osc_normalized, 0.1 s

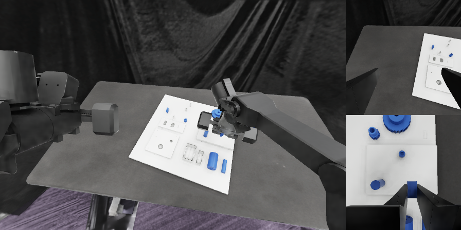R 453 -120 87, 36 -9 -93, -25 -97 0, 9. L 350 257 282, 77 2 -63, 2 -100 -1, 86. Camera 131 31 555, 63 7 -77, 10 -99 -1

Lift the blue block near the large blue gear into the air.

[-0.124, 0.090, -0.006, 0.002, 0.001, -0.003, 1.00, 0.000, 0.000, 0.000, 0.000, 0.000, 0.000, -1.00]
